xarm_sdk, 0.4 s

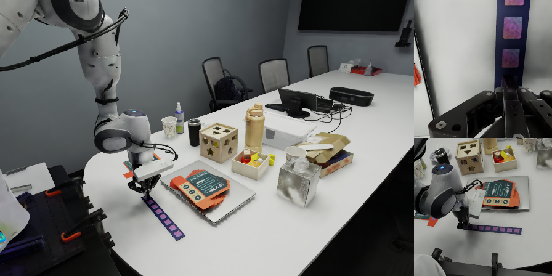R 417 72 16, 0 0 -100, -100 3 0, 0. Camera 123 -661 629, 57 69 -44, 77 -64 -2
arm.set_servo_cartesian([417.4, 72.2, 16.4, -180.0, 0.2, -91.7])
arm.set_gripper_position(0)

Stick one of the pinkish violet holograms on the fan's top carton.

arm.set_servo_cartesian([427.4, 67.9, 49.2, -180.2, -0.1, -92.0])
